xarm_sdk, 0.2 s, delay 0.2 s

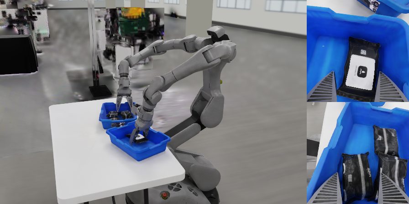R 295 -187 41, 13 55 -83, 99 -7 10, 89. L 312 231 23, 14 -36 -92, -89 -45 5, 97. Base. Camera 695 1705 808, -29 -89 -34, -95 31 0
right.set_servo_cartesian([294.6, -186.8, 40.9, 172.8, -33.4, 90.0])
right.set_gripper_position(631)
left.set_servo_cartesian([311.5, 230.9, 22.9, 177.1, -22.5, -61.8])
left.set_gripper_position(688)
base.move(0.0, 0.0, 0.0)

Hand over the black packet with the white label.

right.set_servo_cartesian([294.5, -186.3, 40.1, 172.8, -33.4, 90.0])
right.set_gripper_position(637)
left.set_servo_cartesian([313.1, 228.6, 24.2, 177.0, -22.9, -61.8])
left.set_gripper_position(579)
base.move(-0.1, 0.1, 0.0)
